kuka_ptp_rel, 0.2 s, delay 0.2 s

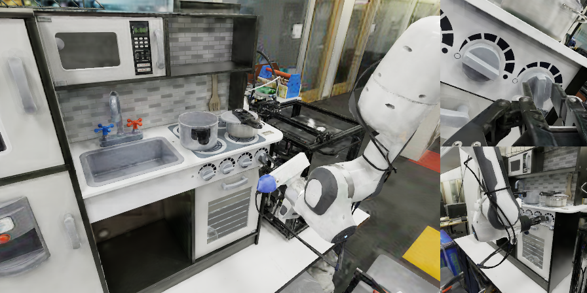R joints 5 9 -4 -157 -161 104 -33, 563 -72 467, 95 -30 1, -27 -84 46, 28. Camera 115 531 916, 65 -58 -48, -65 -76 4

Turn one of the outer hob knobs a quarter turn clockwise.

PTP_REL {A1 0.01, A2 -0.01, A3 0.00, A4 -0.03, A5 -0.01, A6 0.01, A7 0.26}
GRIP(27.5)
